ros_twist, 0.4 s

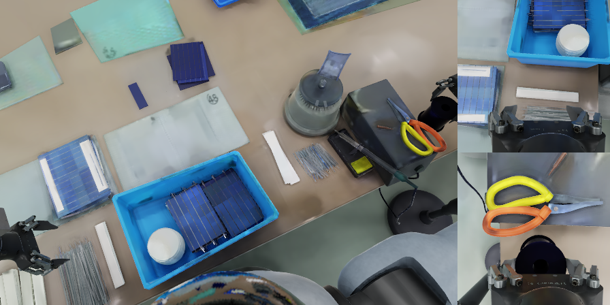R 294 -760 132, -3 0 -100, 100 2 -3, 77. L 334 281 187, 4 -31 -95, -99 -12 -1, 80. Camera 91 -20 944, 36 -16 -92, -39 -92 0

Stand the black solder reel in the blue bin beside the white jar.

right_twist: {linear: {x: 0.060, y: 0.087, z: 0.169}, angular: {x: 0.00, y: 0.02, z: -0.04}}
right_gripper: {position: 0.061}
left_twist: {linear: {x: 0.000, y: 0.000, z: 0.000}, angular: {x: 0.00, y: 0.00, z: 0.00}}
left_gripper: {position: 0.080}
